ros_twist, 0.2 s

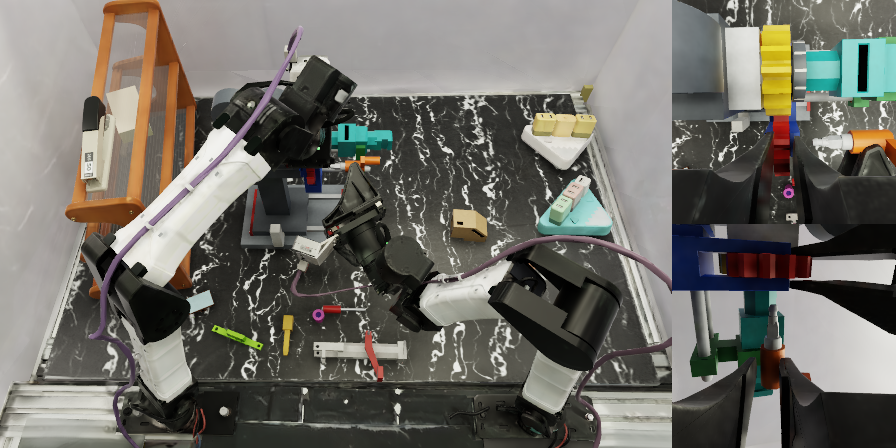R 330 3 251, 84 50 23, -26 -1 97, 18. L 350 70 284, 69 0 -72, 0 -100 -1, 12. Camera -172 -4 921, 52 4 -85, 2 -100 -4

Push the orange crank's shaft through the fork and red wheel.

right_twist: {linear: {x: 0.000, y: 0.000, z: 0.000}, angular: {x: 0.00, y: 0.00, z: 0.00}}
right_gripper: {position: 0.000}
left_twist: {linear: {x: 0.001, y: 0.002, z: 0.000}, angular: {x: 0.00, y: 0.00, z: 0.00}}
left_gripper: {position: 0.000}
